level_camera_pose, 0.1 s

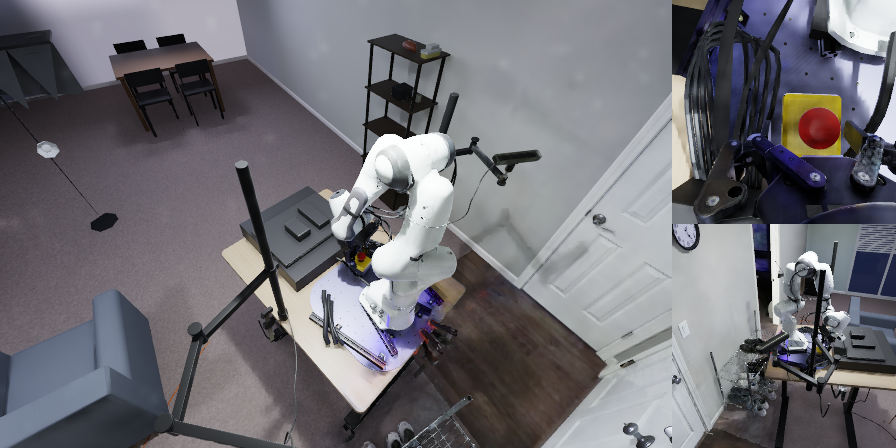R 110 1077 777, 30 93 -23, -59 -1 -81, 87. Camera 1141, 0 73 68, 100 0 0
R528769444530593477441499419087

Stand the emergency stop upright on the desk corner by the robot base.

R528770443530593478439501421088
